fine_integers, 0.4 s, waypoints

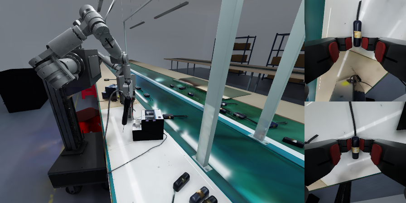R 346 -167 16, 0 0 -100, -9 -100 0, 33. L 321 72 25, 0 0 -100, -79 -61 0, 24. Camera 408 -1085 527, 11 92 -38, 99 -12 0
34576,-16681,1599,31358,-1433,-18,3256,32077,7162,2513,-28150,13926,52,2352

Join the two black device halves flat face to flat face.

34696,-16627,1734,31434,-1583,-65,462,32007,7149,2558,-28131,13921,102,0
